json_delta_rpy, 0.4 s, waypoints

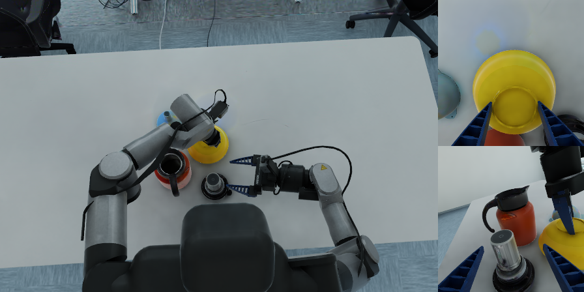R 333 -72 132, 15 97 -17, 96 -18 -20, 80. L 474 6 92, 15 -13 -98, -62 -79 1, 59. Camera 36 -15 1363, 31 -1 -95, -4 -100 0

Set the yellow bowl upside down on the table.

{"right": {"position": {"x": -6.6, "y": 4.8, "z": -4.6}, "rotation": {"roll": -4.8, "pitch": -3.5, "yaw": 3.1}}, "left": {"position": {"x": -0.7, "y": 0.4, "z": -11.1}, "rotation": {"roll": 0.0, "pitch": 0.0, "yaw": -0.1}, "grip": 0.39}}
